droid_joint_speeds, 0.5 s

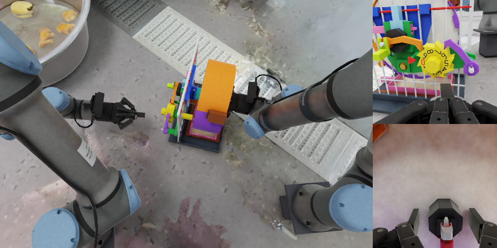R joints -56 -123 -133 -103 -128 -170, 430 -53 205, 31 95 1, 94 -30 -17, 62. L joints -60 -126 -126 -96 37 -190, 383 203 165, -10 -99 -14, -99 11 -3, 1. Camera 43 84 973, 34 -6 -94, -8 -100 3

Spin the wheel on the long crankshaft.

[0.01, 0.00, 0.01, -0.01, 0.00, 0.00, 0.34, 0.00, 0.00, 0.00, 0.00, 0.00, 0.00, 1.00]
